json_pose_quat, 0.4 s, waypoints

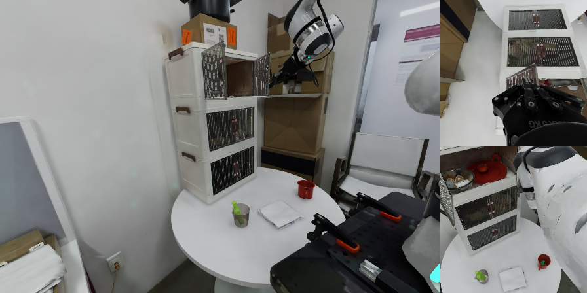R 683 -176 625, 79 18 -59, -23 97 -1, 0. Camera -5 477 594, 86 -42 -30, -46 -89 -6
{"arm": {"position": [0.683, -0.176, 0.625], "rotation": [0.452, -0.103, 0.885, 0.048], "gripper": 0.000}}

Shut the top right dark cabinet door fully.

{"arm": {"position": [0.708, -0.121, 0.627], "rotation": [0.457, -0.095, 0.883, 0.049]}}
